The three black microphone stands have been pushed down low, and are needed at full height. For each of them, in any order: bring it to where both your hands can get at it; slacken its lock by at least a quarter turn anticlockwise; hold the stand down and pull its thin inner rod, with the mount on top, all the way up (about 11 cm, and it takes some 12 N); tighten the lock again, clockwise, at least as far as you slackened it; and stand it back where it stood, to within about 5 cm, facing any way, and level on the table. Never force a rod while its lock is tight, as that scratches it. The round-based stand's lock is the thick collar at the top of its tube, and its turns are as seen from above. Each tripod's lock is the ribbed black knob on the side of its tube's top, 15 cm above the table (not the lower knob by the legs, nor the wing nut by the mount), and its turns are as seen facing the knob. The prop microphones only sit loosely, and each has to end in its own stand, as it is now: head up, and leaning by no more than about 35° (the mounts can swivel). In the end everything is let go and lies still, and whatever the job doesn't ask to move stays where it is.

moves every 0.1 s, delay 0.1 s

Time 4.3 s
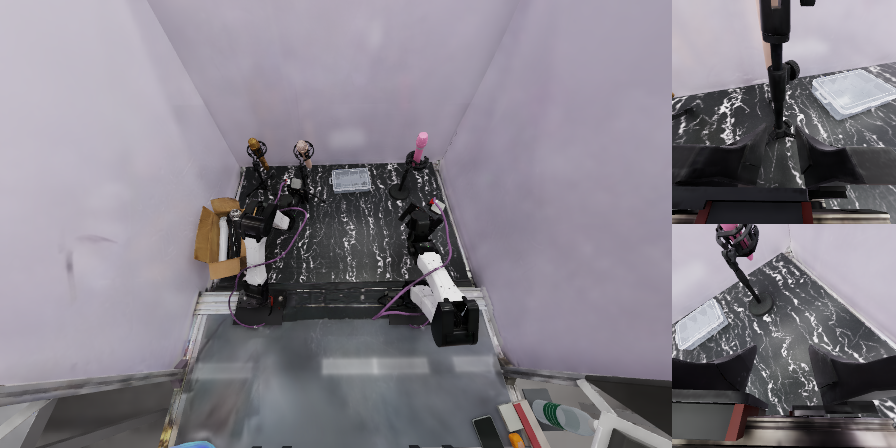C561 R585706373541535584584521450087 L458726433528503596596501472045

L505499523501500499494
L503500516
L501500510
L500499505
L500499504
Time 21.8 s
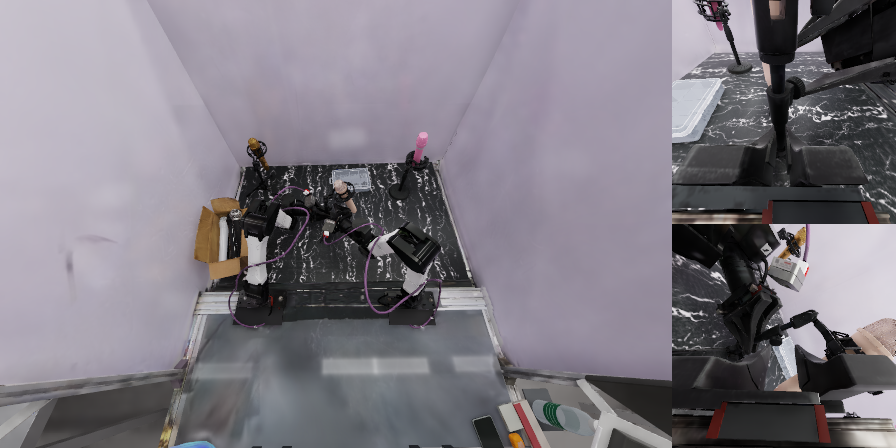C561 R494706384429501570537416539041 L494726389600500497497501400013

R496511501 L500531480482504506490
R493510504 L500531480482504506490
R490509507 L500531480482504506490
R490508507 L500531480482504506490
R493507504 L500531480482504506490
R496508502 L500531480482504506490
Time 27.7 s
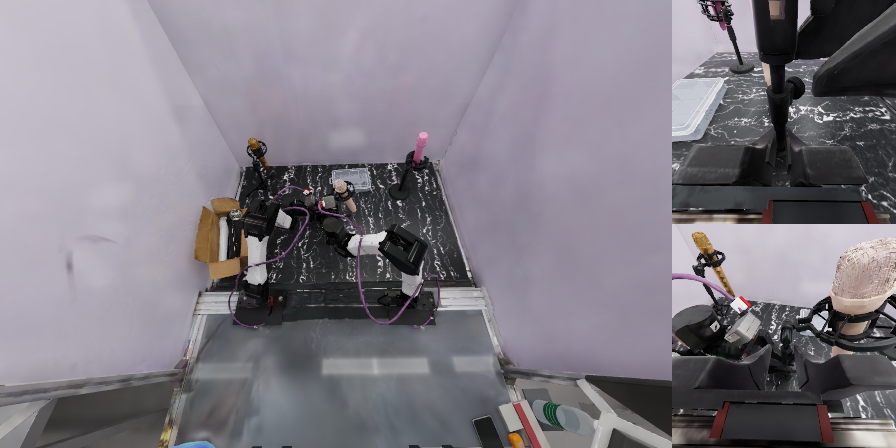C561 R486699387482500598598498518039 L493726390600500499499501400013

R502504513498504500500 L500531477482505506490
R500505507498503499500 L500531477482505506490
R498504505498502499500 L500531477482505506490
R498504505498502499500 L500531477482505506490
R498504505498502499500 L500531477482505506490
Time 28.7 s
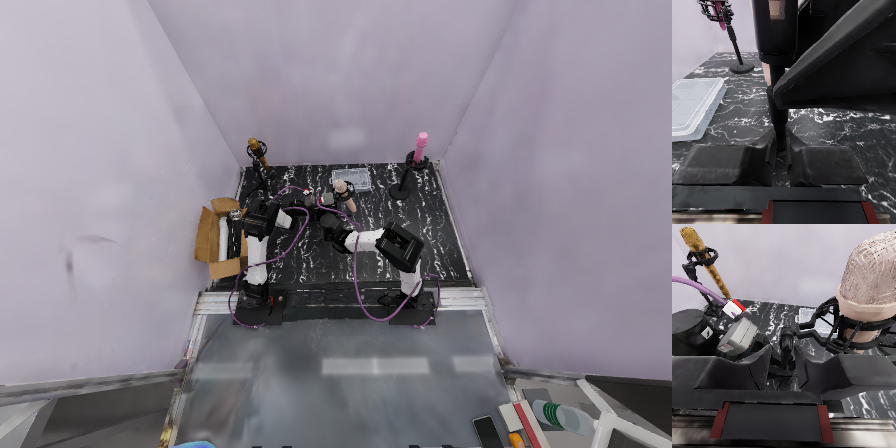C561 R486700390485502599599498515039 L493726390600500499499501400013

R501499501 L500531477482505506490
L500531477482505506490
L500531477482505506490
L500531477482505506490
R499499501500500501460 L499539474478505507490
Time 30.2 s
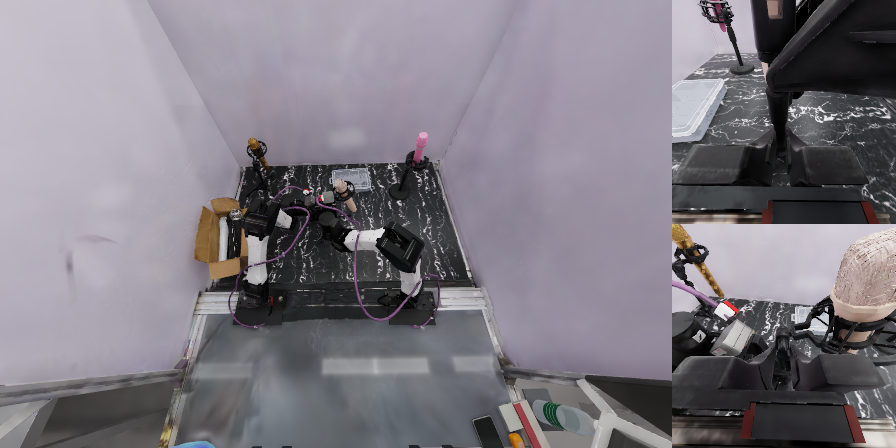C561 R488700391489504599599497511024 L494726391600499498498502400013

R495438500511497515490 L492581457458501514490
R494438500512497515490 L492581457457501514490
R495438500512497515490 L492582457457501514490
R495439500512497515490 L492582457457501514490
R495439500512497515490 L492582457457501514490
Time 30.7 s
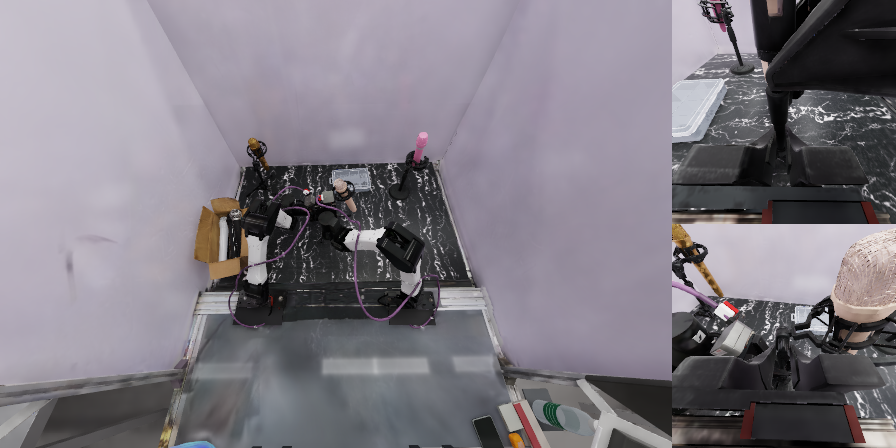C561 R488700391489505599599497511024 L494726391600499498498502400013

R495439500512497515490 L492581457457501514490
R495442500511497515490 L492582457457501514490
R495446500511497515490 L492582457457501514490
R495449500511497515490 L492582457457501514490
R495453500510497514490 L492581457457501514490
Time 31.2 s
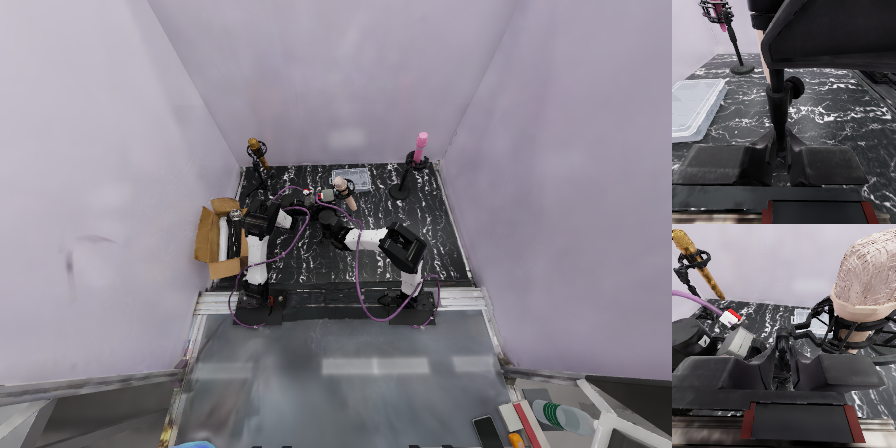C561 R488696391489503599599497511024 L494726391600499498498502400013

R495460500509498514490 L492581457457502514490
R495469500508498513490 L492582457457502514490
R495479500506498512490 L492582457457502514490
R495486500505498511490 L492582456457502514490
R495489500504498510490 L492582456457502514490
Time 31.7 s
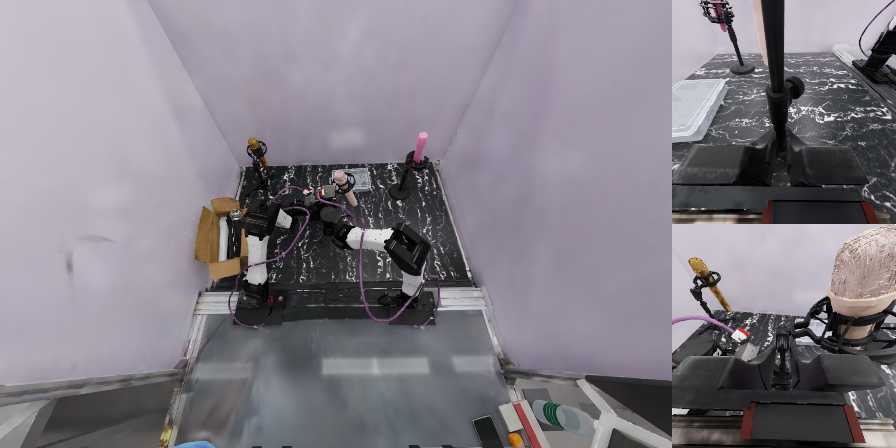C561 R487688391488498599599500512024 L494726391600499498498502400013

R495491500503498509490 L492582456457502514490
R495493500503498509490 L492582456457502514490
R495494500502498508490 L492582456457502514490
R495495500502498508490 L492582456457502514490
R495496500502498507490 L492582456457502514490
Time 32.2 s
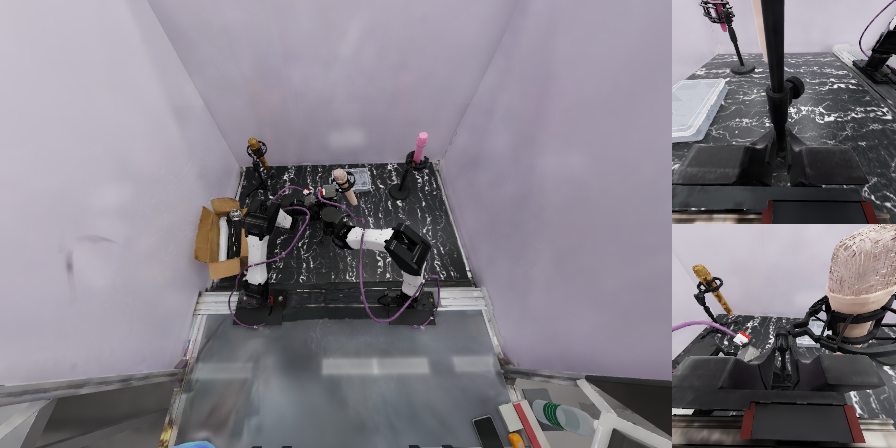C561 R487686391488496599599502512024 L494726391600499499499502400013

R495496500502498507490 L492582456457502514490
R502491500499502504490 L492582456457502514490
R509486499496506502490 L492582456457502514490
R507478500496505502490 L492581456457502514490
R506474500497504503490 L492581456457502514490
R505477500498504502490 L492582456457502514490
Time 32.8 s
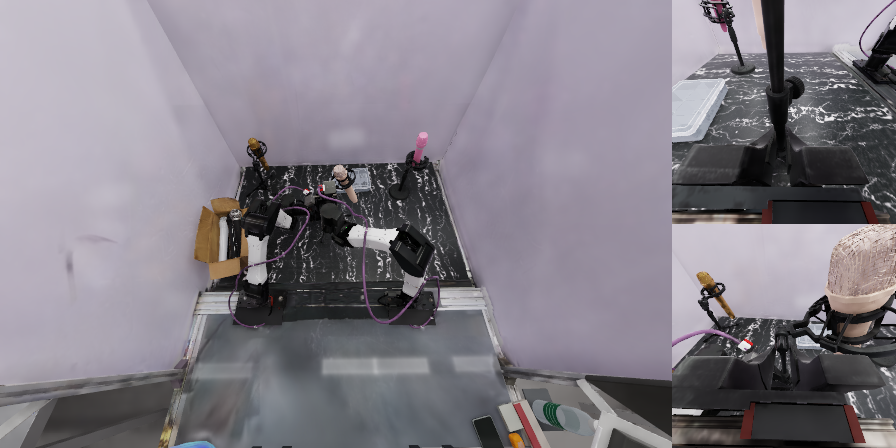C561 R487680391488496599599503512024 L494726391600499499499502400013

R505480500497504502490 L492583456457502514490
R505482500497504502490 L492583456457502514490
R505479501498504502490 L492582456457502514490
R505475501501504503490 L492581456457502514490
R505471500503503505490 L492582456457502514490
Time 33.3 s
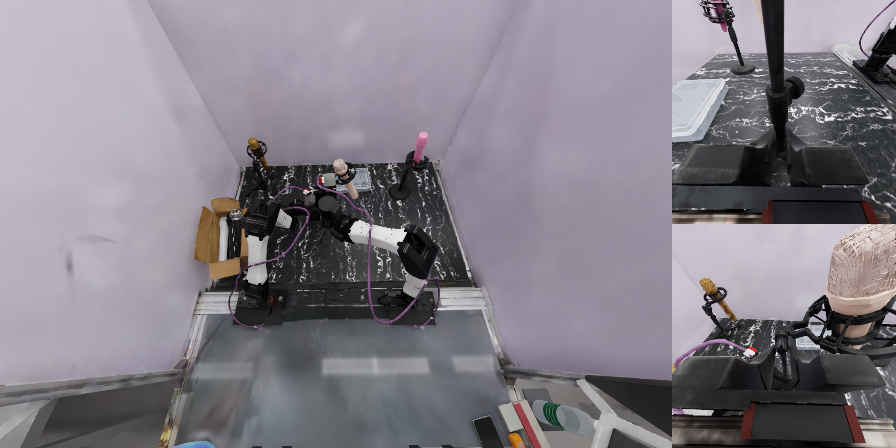C561 R487674391489500599599503511024 L494726391600499499499502400013

R505471500505503505490 L492582455457502514490
R505471500505503506490 L492583455457502514490
R505471500506503506490 L492582455457502514490
R505471500506503506490 L492583455457502514490
R505471500506503506490 L492582455457502514490
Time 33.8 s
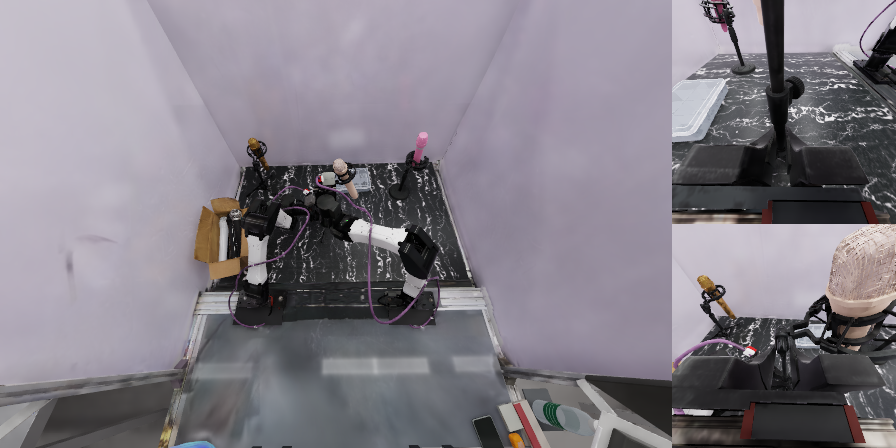C561 R487674391490502599599503510024 L494726391600499499499502400013

R505471500506503506490 L492583455457502514490
R505472500506503506490 L492582455457502514490
R504472500506503506490 L492583455457502514490
R504472500506502506490 L492582455457502514490
R503473500506502506490 L492583455457502514490
R503473500506502507490 L492583455457502514490
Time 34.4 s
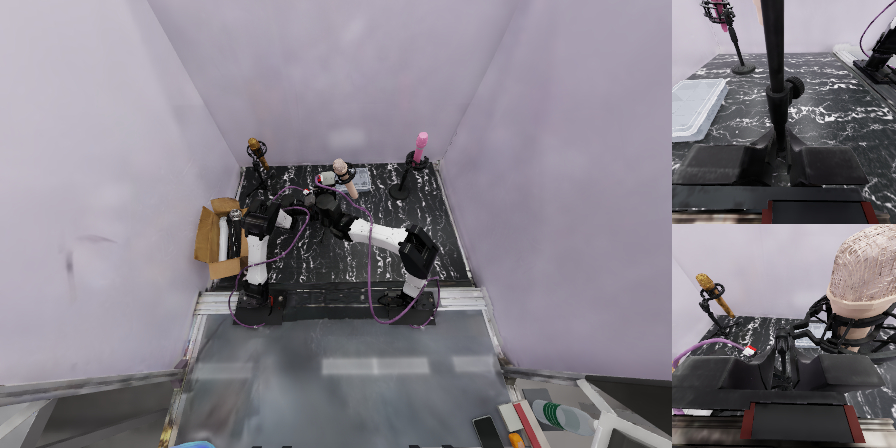C561 R487674391490503599599501510024 L494726391600499499499502400013

R503473500507502508490 L492583455457502514490
R503474500507502508490 L492582455457502514490
R503474500507502509490 L492582455457502514490
R502474500507502510490 L492583455457502514490
R502474500507502511490 L492583455457502514490
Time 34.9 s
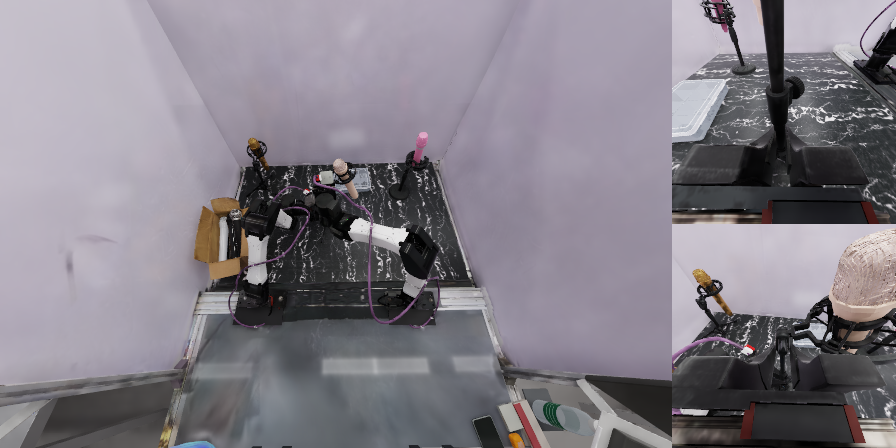C561 R488674391490504599599498510024 L494726391600499499499502400013

R502475500507502512490 L491583455457502514490
R502475500507501512490 L491583455457502514490
R502475501507501512490 L491583456457502514490
R504504499500501502490 L491583455457502514490
R506533496494501491490 L490583456457502514490
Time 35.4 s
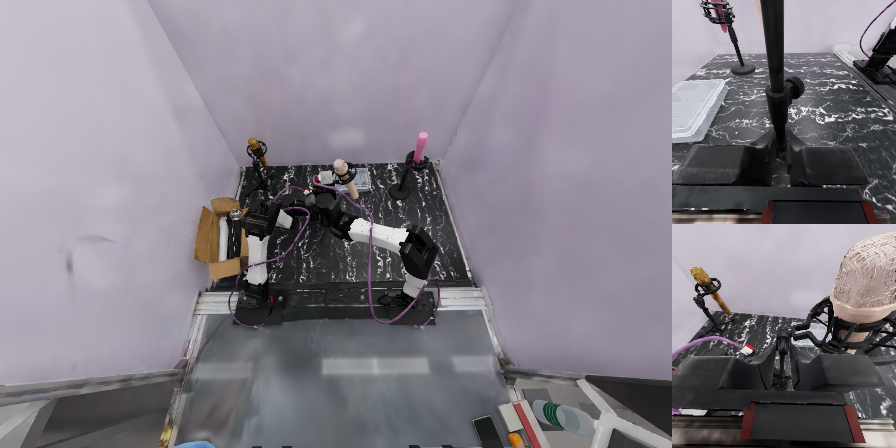C561 R488674391490505599599496510024 L494726391600499499499502400013

R506556495489500484490 L491575459461503513490
R506579494484498477490 L491568463465503512490
R506600494480497471506 L491561467467503511490
R506621493476496465500 L491555470470503510490
R506619492478497467522 L492548472474504509490
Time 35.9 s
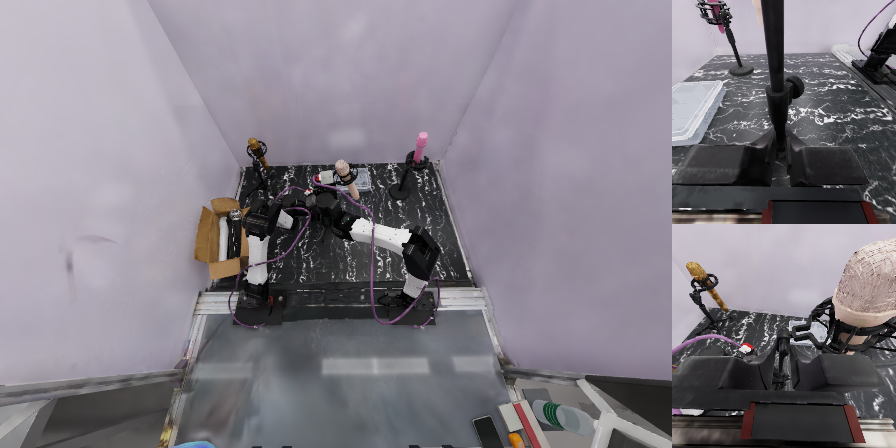C561 R489674390491507599599494510024 L495726390600498498498503400013

R507617491479498468522 L493542474477504508490
R509618483480499469517 L493536476479504507490
R508633475477498466500 L494530477481505507490
R508637465478497467500 L494530477482505507490
R509642457478497467500 L494531477482505507490
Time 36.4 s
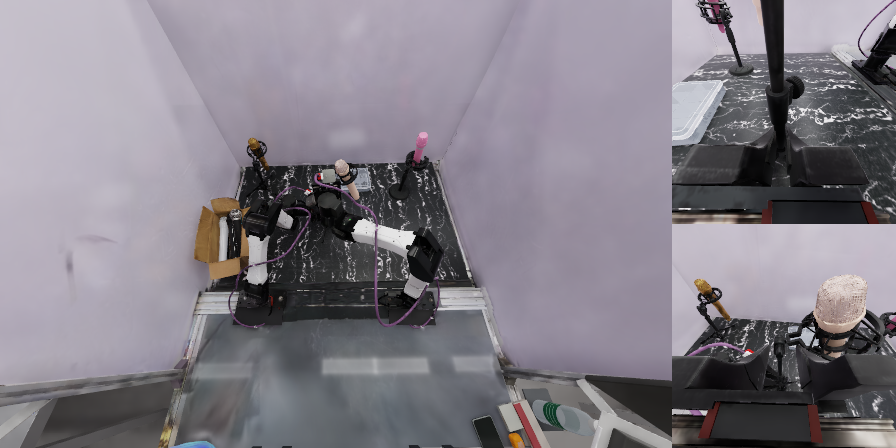C561 R491666387493500600600498507045 L495726390600499498498502400013

R501647465478495476500 L494531477481505507490
R489653477477493484500 L494531477481504506490
R485661488476492484500 L494531477481504506490
R484668491475492480500 L494531477481504506490
R486668492474492472500 L494532477481504507490
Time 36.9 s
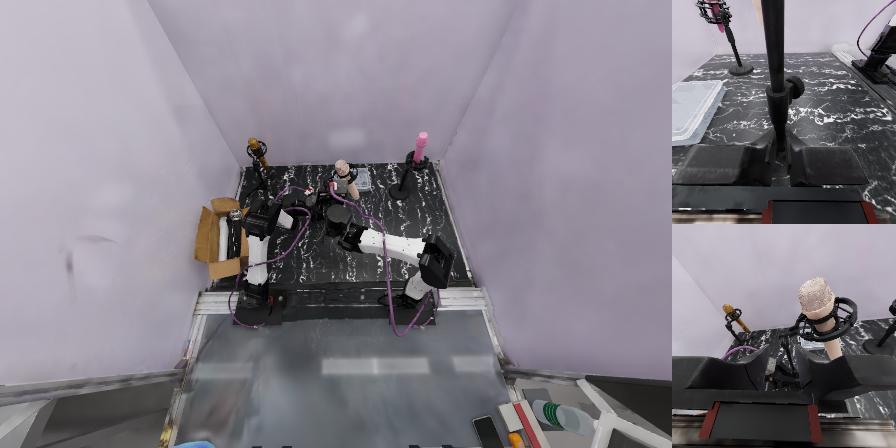C561 R492661378492491599597523510045 L495726390600499498498502400013

R488668494473492465500 L494531477481504507490
R489668495473492460500 L494532477481504507490
R489670495472492457500 L494531477481504506490
R489672494472492455500 L494531478481504506490
R490673495472493454500 L494531477481504506490
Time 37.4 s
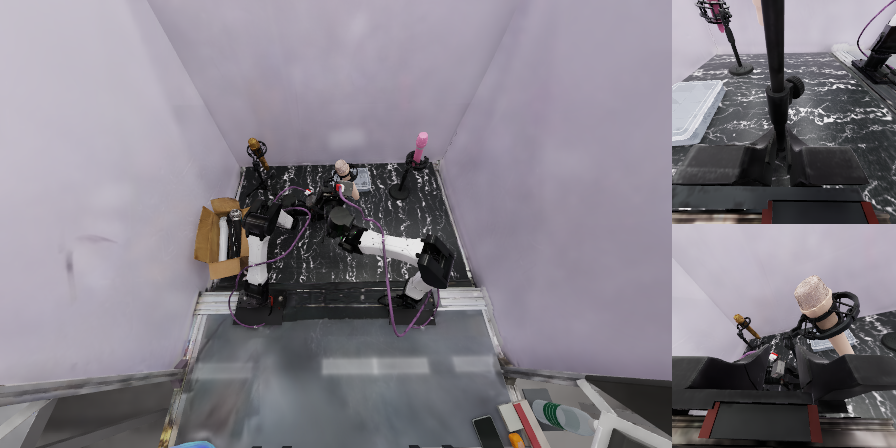C561 R491660378493489599593535511045 L495726390600499498498502400013

R491669495472493454500 L494531477481504507490
R493658495474493455500 L494532477481504507490
R499638494477495458500 L494532477481504507490
R504615493480497463500 L494531477481504506490
R508593493484499469500 L494531478481504506490
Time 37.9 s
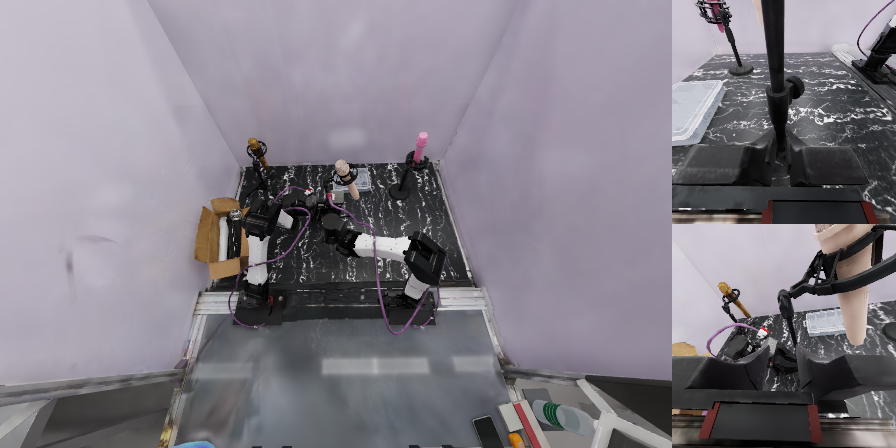C561 R487682378486501599597521513045 L495726390600499498498502400013

R510573494487500475500 L494531477481504506490
R511553495490501480500 L494531477481504507490
R510533497494501486500 L494531477481504507490
R508516498496501491500 L494532477481504507490
R506508499498501495500 L494531477481504506490
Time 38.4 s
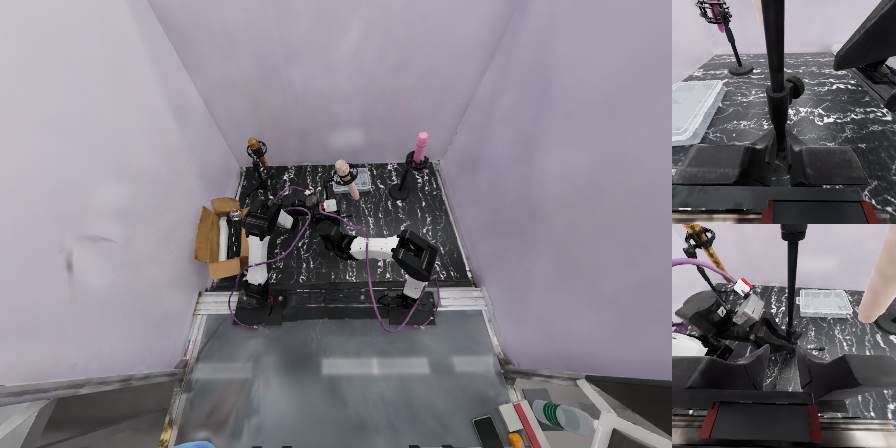C561 R488702377485516598599502514045 L495726390600499498498502400013

R504503500499501497500 L494531477481504506490
R503500500 L494531477481504506490
R502498501 L494532477481504507490
R502498501 L494531477481504507490
R501497501 L494532477481504507490
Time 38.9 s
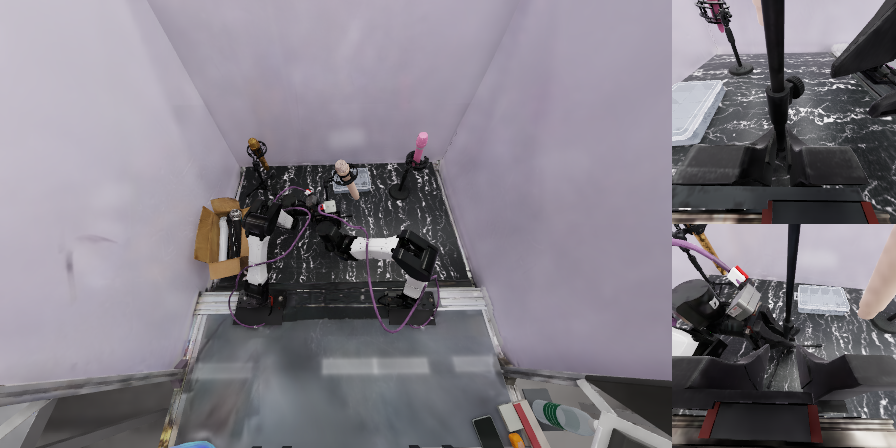C561 R489704376486518597599498514045 L495726390600499498498502400013

R501497501 L494531477481504506490
R501497501 L494531478481504506490
R501497501 L494531477481504506490
R501497501 L494531477481504506490
R498493501506491487500 L494531477481504506490
R496489502512482474500 L494531477481504506490
R499489502521472457500 L494531477481504506490
R500487502527464447500 L494531477481504507490
R503485504528467452500 L494531477481504507490
R502481505526471462500 L494532477481504506490
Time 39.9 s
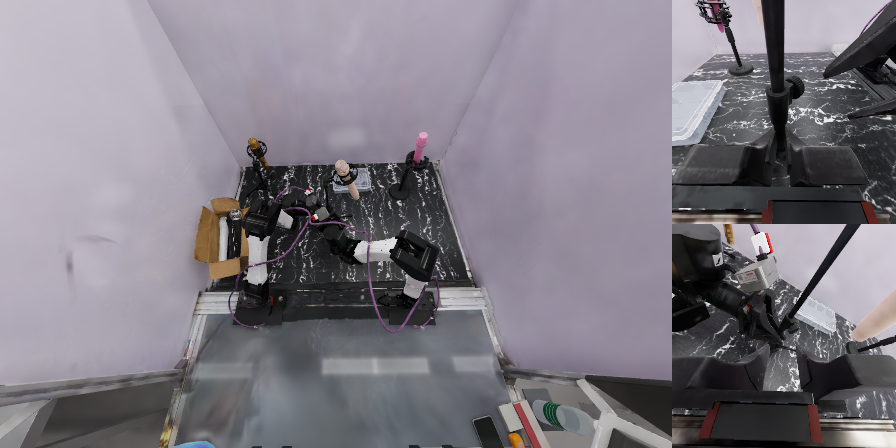C561 R492708376471516594583455533045 L495726390600499498498502400013

R497476503527473470500 L494531478481504506490
R496477501527474472500 L494531477481504506490
R496478500528475473500 L494531477481504506490
R496477500530476474500 L494531477481504506490
R494473498534475475500 L494531477481504506490
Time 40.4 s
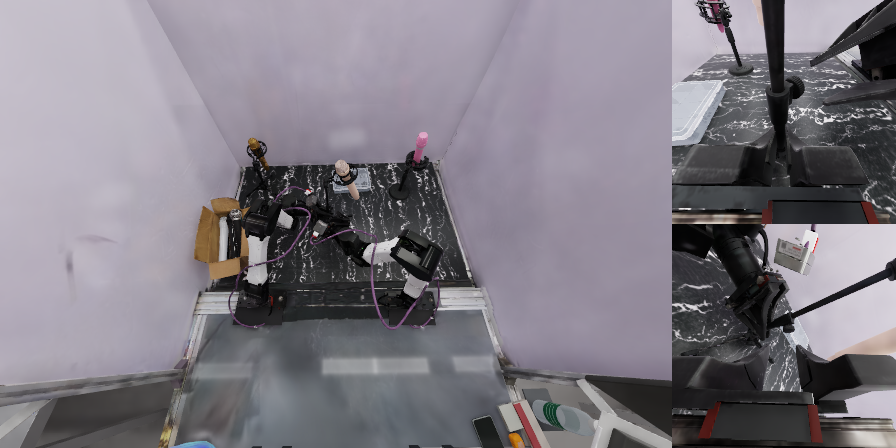C561 R496709377451512587543417536045 L495726390600499498498502400013

R492471496537474475500 L494532477481504506490
R494475496546473467500 L494532477481504506490
R496482497555472459500 L494531477481504506490
R495494503551478458500 L494531477481504506490
R492498507546485461500 L494532477481504506490
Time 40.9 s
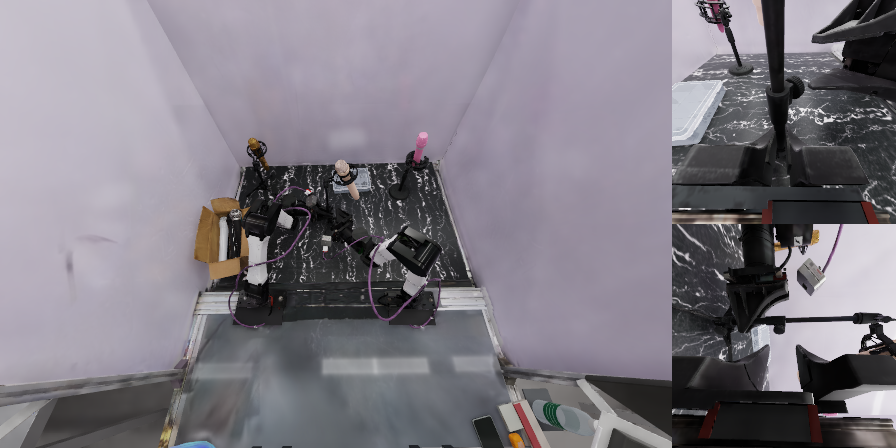C561 R499708379433504574497400503045 L495726390600499498498502400013

R486493506534489474500 L494532477481504506490
R485490505525492484500 L494531477481504506490
R487484505517494494500 L494531477481504506490
R489480505512496500500 L494531477481504506490
R491480504509496502500 L494532477481504506490
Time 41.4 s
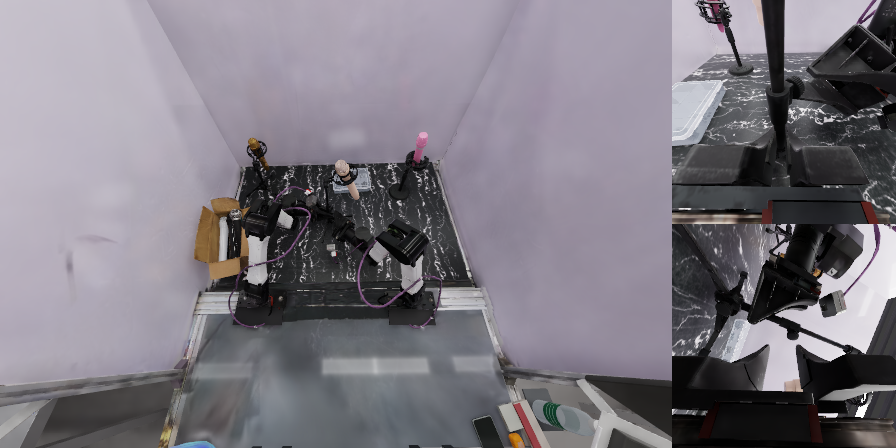C561 R498713381428508569465410474045 L495726390600499498498502400013

R492482504507497504500 L494531477481504506490
R489485507505497504500 L494531477481504506490
R485487511505497504500 L494531477481504506490
R483490513504497504500 L494531477481504506490
R484494512503497503500 L494532477481504506490
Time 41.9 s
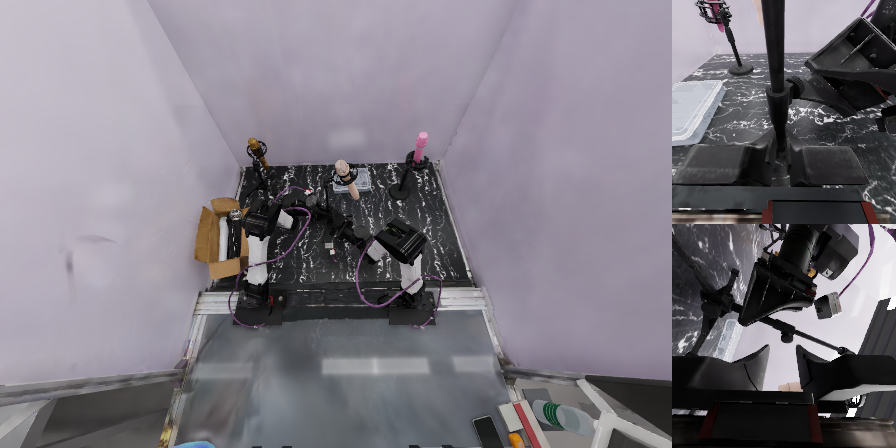C561 R495711383427504569466411470045 L495726390600499498498502400013

R489495508502498502500 L494531477481504506490
R492493504502498502500 L494531477481504506490
R495493502502498502500 L494531477481504506490
R496493501501498502500 L494531477481504506490
R495493501501498502500 L494531477481504506490
R495493501501498502500 L494531477481504506490
R496494501501498502500 L494531477481504506490
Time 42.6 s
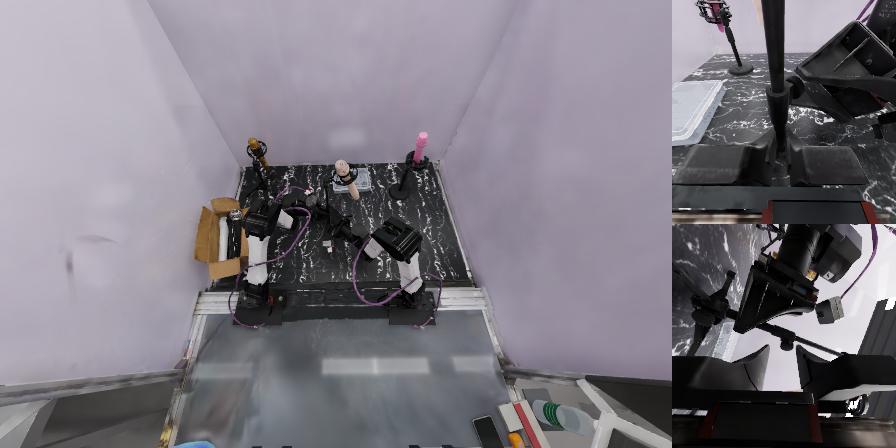C561 R493711385427503568467411468045 L495726390600499498498502400013

R497496501 L494531477481504506490
R499498500 L494531477481504506490
L494531477481504506490
L494531477481504506490
L494531477481504506490
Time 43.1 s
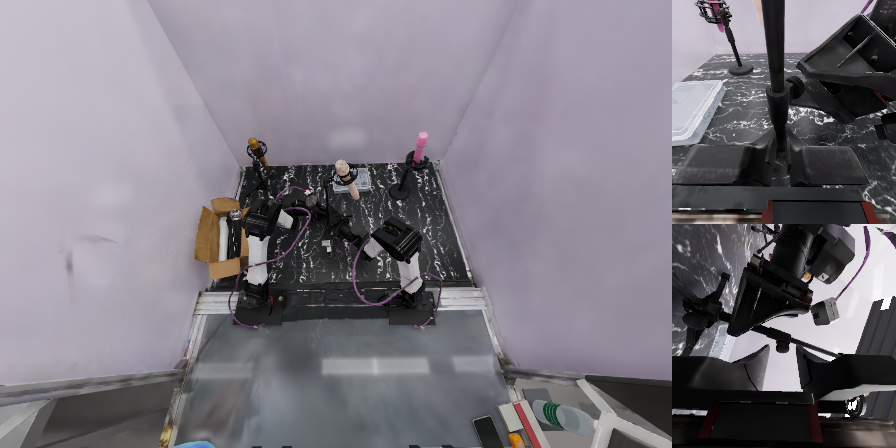C561 R492710385426502567468411467045 L495726390600499498498502400013

L494531477481504506490
R501500501500501501460 L494531478481504506490
R501500501500500501460 L494531477481504506490
R500500500500500501467 L494531477481504506490
R500500500500500500479 L494531477481504506490
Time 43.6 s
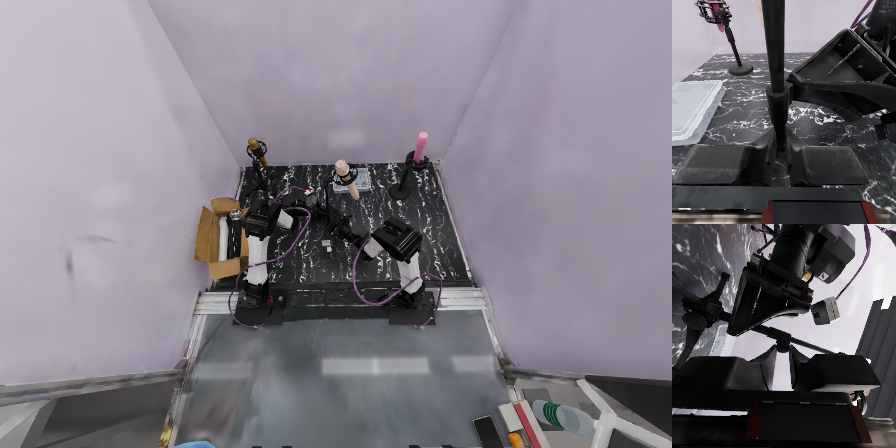C561 R492710385426502567468411467021 L495726390600499498498502400013

R500500500500500500479 L494532478481504506490
R500500500500500500479 L494531477481504506490
R501503501490501508490 L494531477481504506490
R501506501480501515490 L494531477481504506490
R501507501469501525490 L494531477481504506490
R500508500460501531490 L494531477481504506490
R499508499456501533490 L494531477481504506490
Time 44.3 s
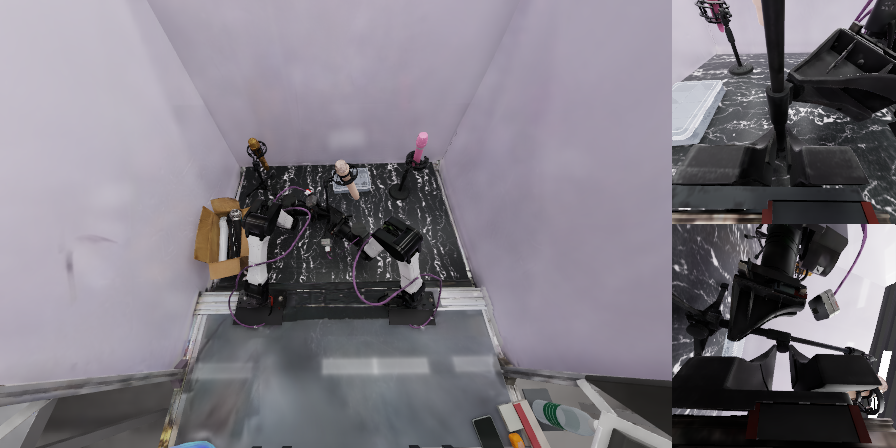C561 R492709385425500566483404480021 L495726390600499498498502400013

R499508499454501534490 L494531477481504506490
R499508498454501534490 L494531477481504506490
R499507498454501534490 L494531477481504506490
R498507497454500534490 L494531478481504506490
R498507497454500534490 L494531477481504506490
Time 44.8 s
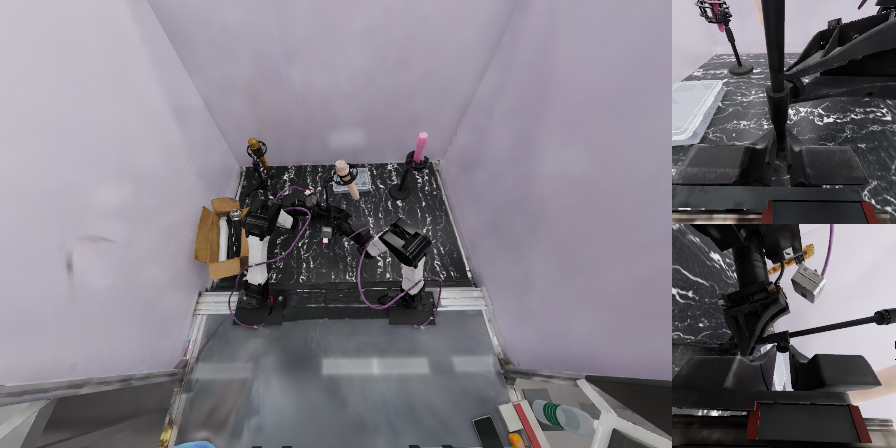C561 R492709385425500566524407526021 L495726390600499498498502400013

R498505497454499535490 L494531478481504506490
R498504496454499535490 L494531477481504506490
R498502497455499536490 L494531477481504506490
R498499497457500537490 L494531477481504506490
R499497498459502539490 L494531477481505506490
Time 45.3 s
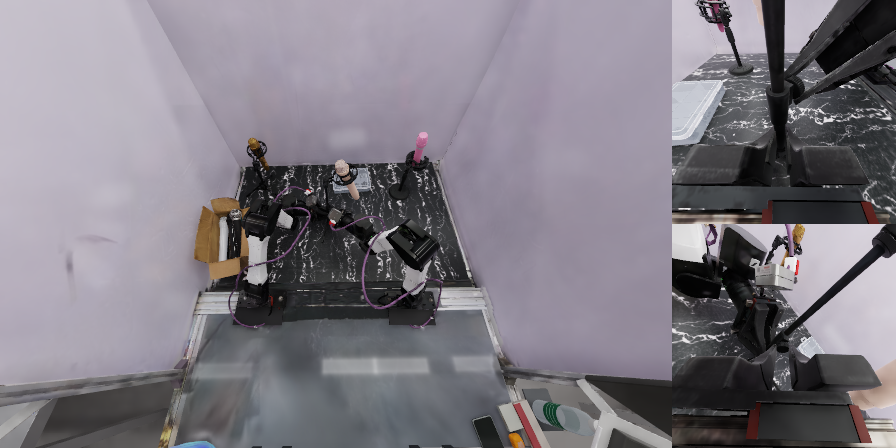C561 R492708386425500566556447563021 L495726390600499498498502400013

R500495499461503541490 L494531477481504506490
R501495500463505541490 L494531478481504506490
R502495501465506540490 L495531479481504506490
R502498501474506531490 L495531479481503506490
R503501502482506522490 L495531480482503507490
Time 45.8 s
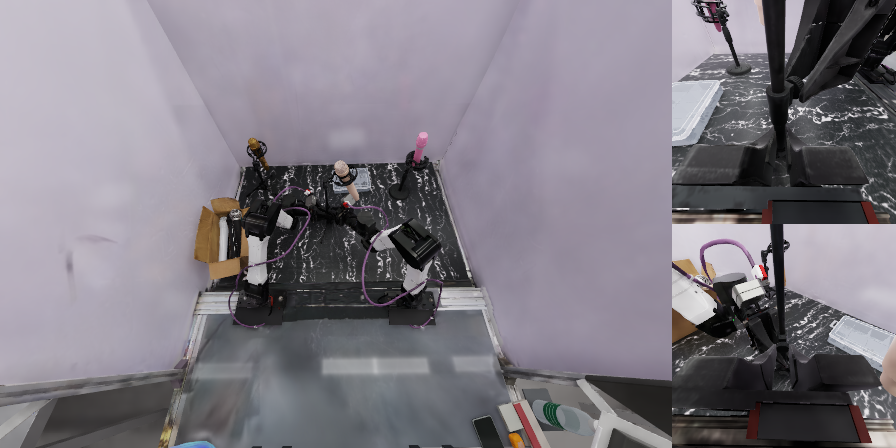C561 R492708386428498570569506572021 L495726389600499496496502400013

R503501502490506514490 L496531481482502507490
R504501501494505508490 L497531480482502507490
R504501501497504504519 L497531480482503506490
R504501501498504502519 L497531480482503506490
R504501501499504501518 L497531480482502506490
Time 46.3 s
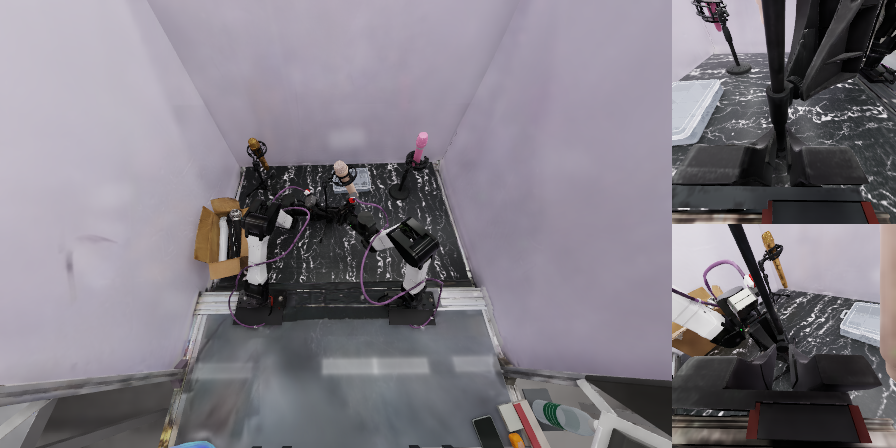C561 R492707386430496572569525568029 L494726389600499496496502400013

R504503500499503500500 L497531480481503506490
R503504499 L497531480481503506490
R501505498 L497531480481503506490
R501505497 L497531480482503506490
R500505497 L497531480481502506490
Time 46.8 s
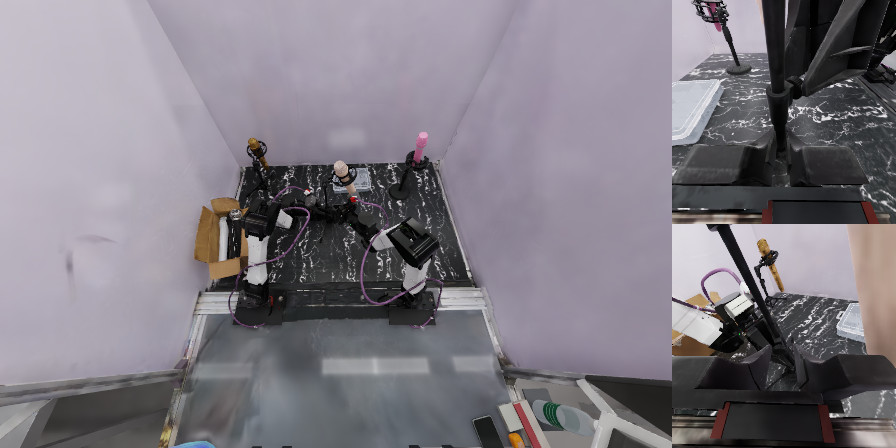C561 R493707387433495574571527566039 L494726389600499496496502400013

R501505497 L497531480482502506490
R500503498 L497531480482503506490
R500502499 L497531480481503506490
L497531480481502506490
L497531480482502506490
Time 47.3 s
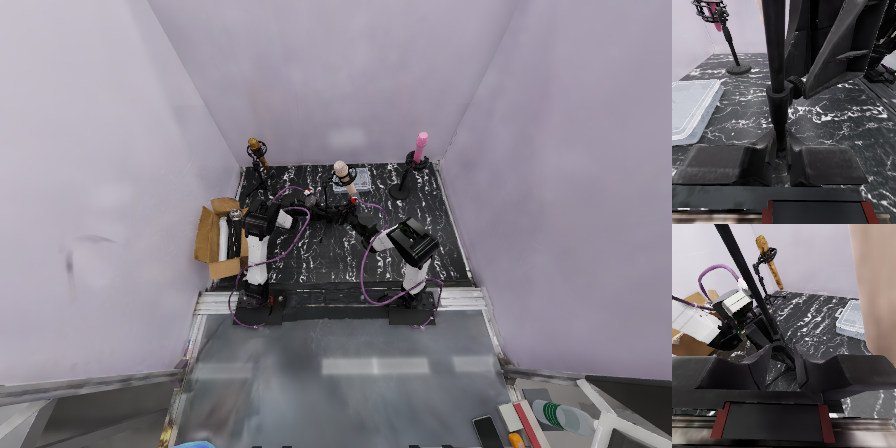C561 R494708387433496574571527565039 L494726389600499496496502400013

L497531480482503506490
L497531480481503506490
R506499491502501499500 L498519485485502505490
R512499482503502499500 L498507490488501504490
R520498473505500497508 L498502493490500504490
R525487469508497497508 L499496495491500504490
R538484481510496498508 L499486495490500504490
R549489490510495498500 L499475496490499503490
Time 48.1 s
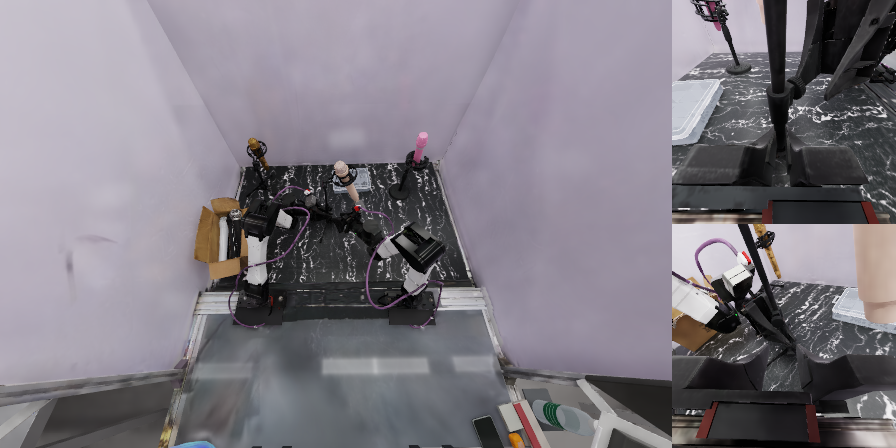C561 R500712378433501574572523565046 L494726389600500496496501400013

R563500506508497497500 L496463501491494502490
R569509512506497495500 L493452507496490501490
R568509517506496495500 L483452515499479500490
R566510521506495494500 L473460521499469500490
R565515527504495493506 L465474524497463500490
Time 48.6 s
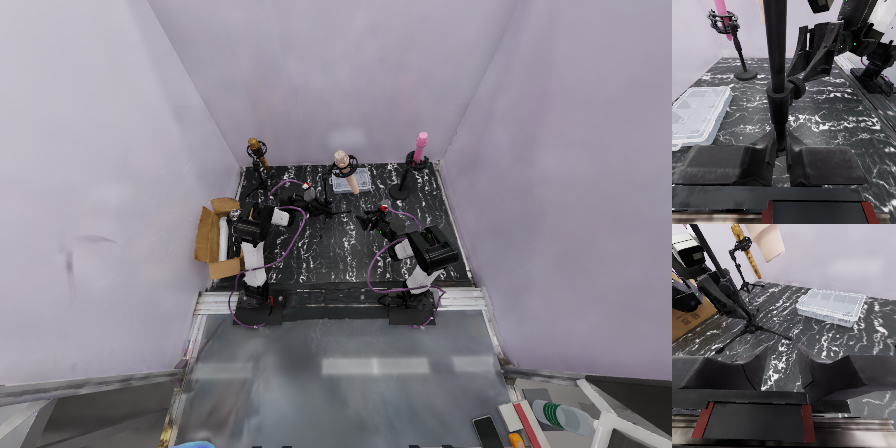C561 R530715384438500579578516561048 L493715390600501503503501400013

R563514531503495493506 L459483530496460500490
R562506539506495494506 L457486536497459499490
R563504543506495494500 L457485537498459499490
R564510543505495494500 L456483540500459499490
R565513542503496495500 L455481541501459498490
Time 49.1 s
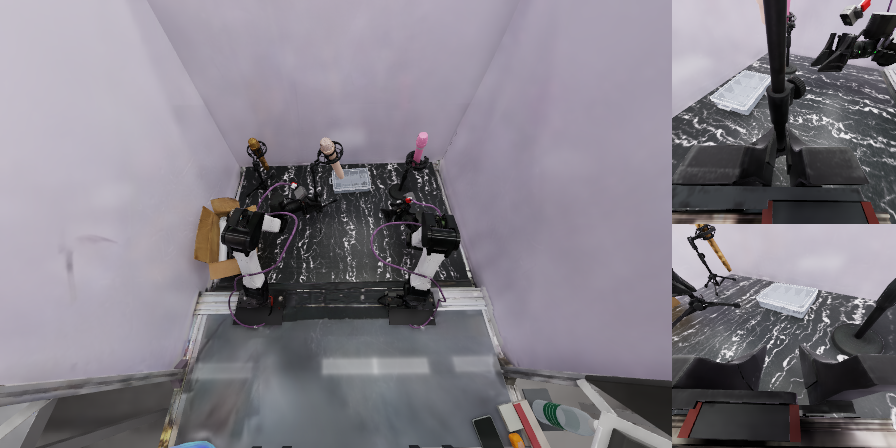C561 R560721399443503582582510557055 L480713399590503544544500410013

R564517542502496496500 L454480545502459498490
R563519541500497497500 L453482548502458498490
R556517539500498498500 L455483553502459498490
R549516535500499498500 L458484559502459497490
R528513528 L466483566503463497490
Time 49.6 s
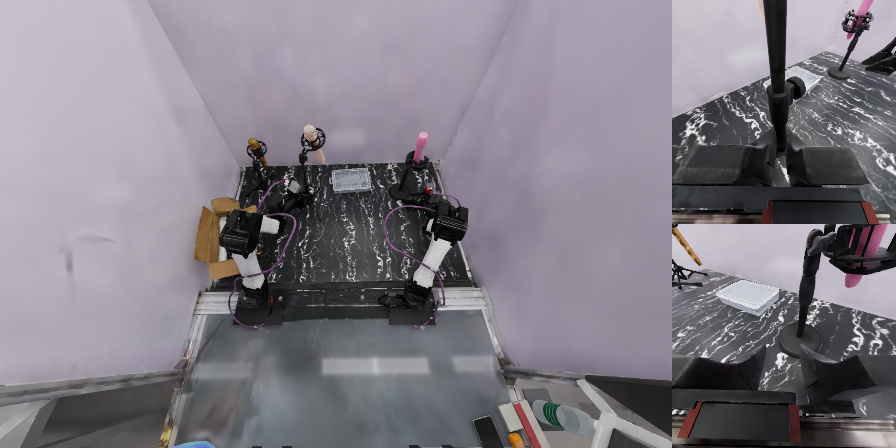C561 R587726417445501584584502555055 L467713414562505578578501437013

R512511524499498500500 L473486569504466497490
R502507514499497500500 L483488559504473496490
R499505508499497500500 L488487549505478496490
R500503504 L493488533506486496490
R499503504 L496488522507491496490
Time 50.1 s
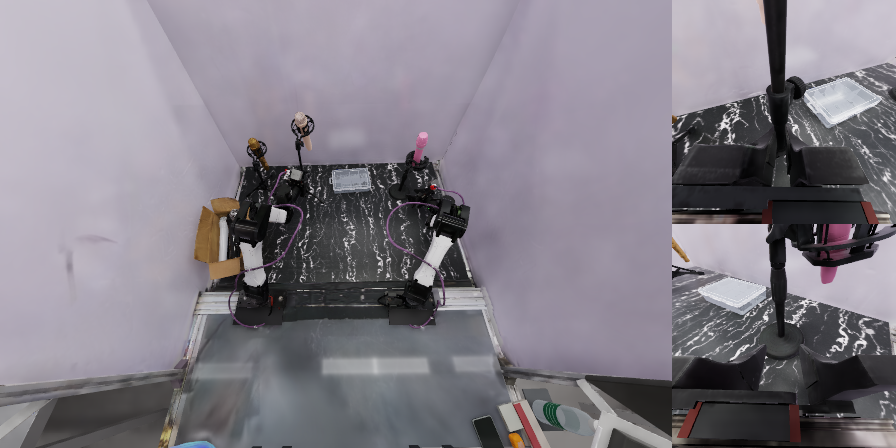C561 R593729423446501584584501554055 L460717435534504594594502466013

R499503504 L497491513507495496490
R499502504 L499491509508496495490
R499502503 L500489509509497495490
R499503501 L500487508509497495490
R499502500 L500493506505498496490
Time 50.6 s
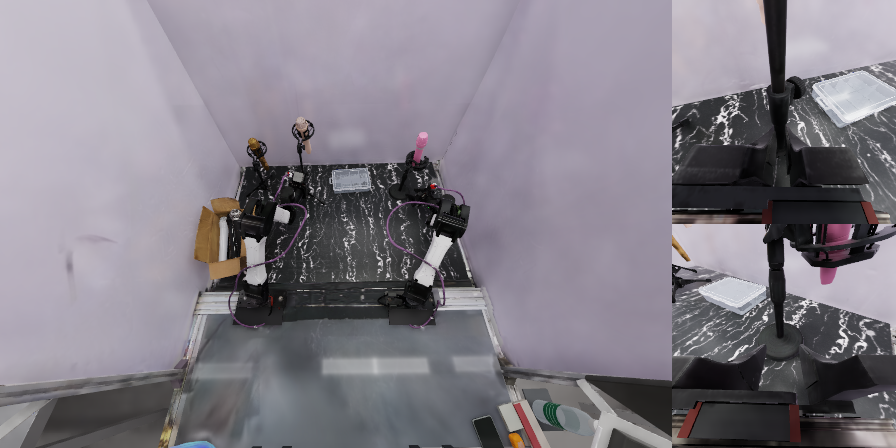C561 R593729424445501583583501555055 L459725438531506595595502469013

R499502500 L499500504501498498490
L499498504500498498490
L499497504501498497490
L499500504501498497490
L499502505500498498490
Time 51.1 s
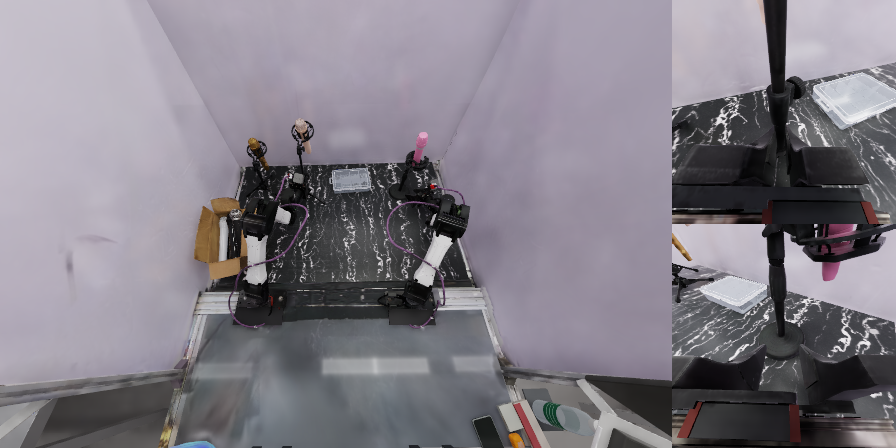C561 R593730424444502583583502556055 L460726439530503595595502469013

L499502504500498498540
L499501503499498498540
L499501502498498498538
L499503502497498498505
L499504501497498499500
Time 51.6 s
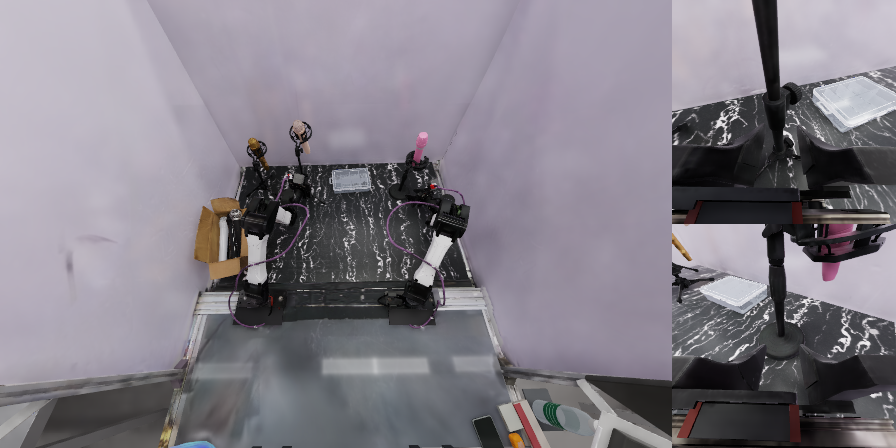C561 R593730424444502583583502556055 L460725439530499595595503470053

L498505501496498499500
L498506500496498499500
L499506500496498499500
L500506500496499499500
L500505500497500499500
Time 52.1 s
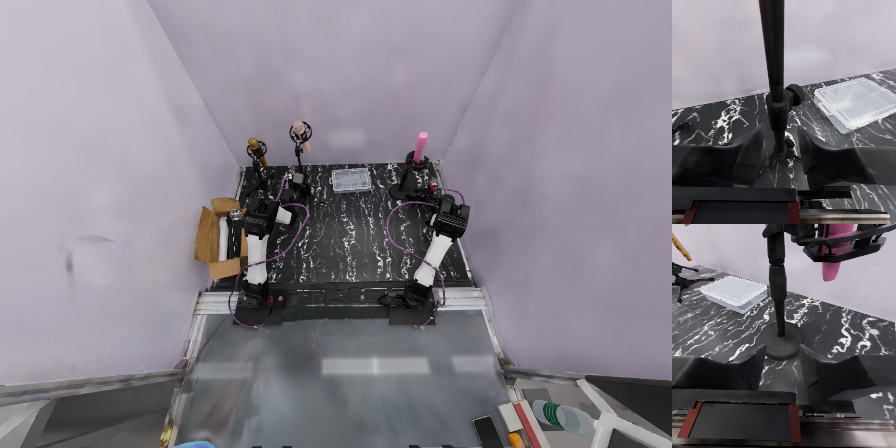C561 R593730424444502583583502556055 L459725440529500596596502471054

L500503500
hold
hold
hold
hold
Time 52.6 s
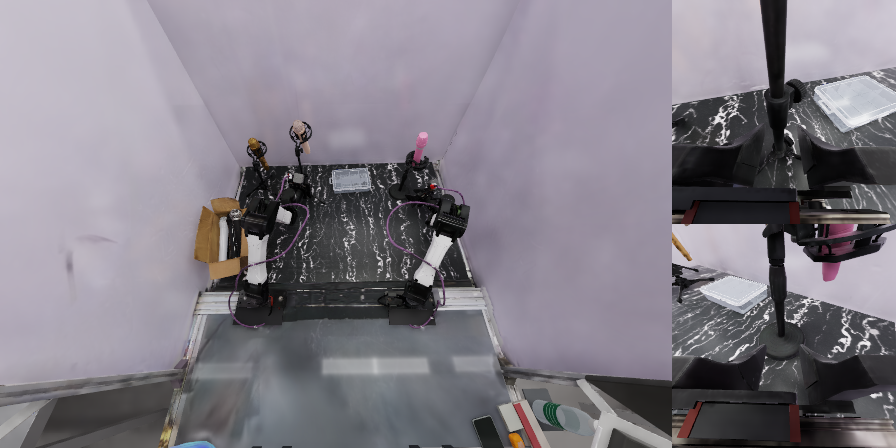C561 R593730424444502583583502556055 L460727440529502596596500471054

hold
L499498500
L499498500
L499498500
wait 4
R495505506500501500500
R491511512500502500500
R485514519499502501496
R483514523498503501500
R486508525499503501493
R489504525499504500495
